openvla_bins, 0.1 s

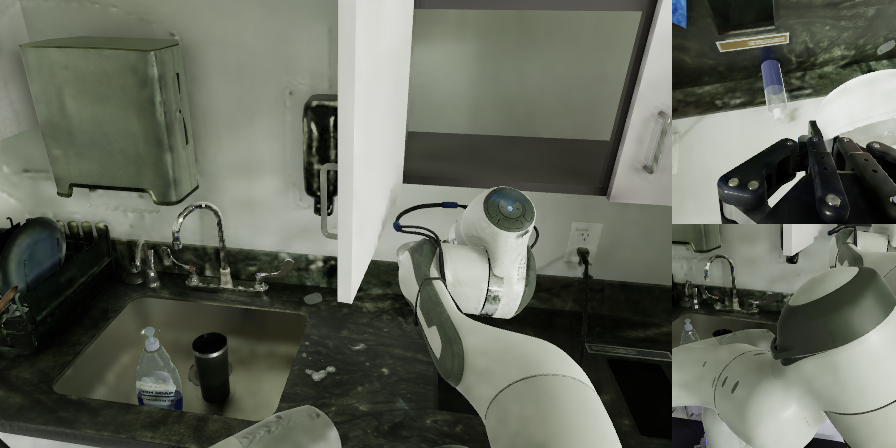R 231 77 1000, 0 28 96, -96 -26 7, 9. Camera 835, 0 -89 -45

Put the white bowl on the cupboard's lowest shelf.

133 113 113 128 128 128 0
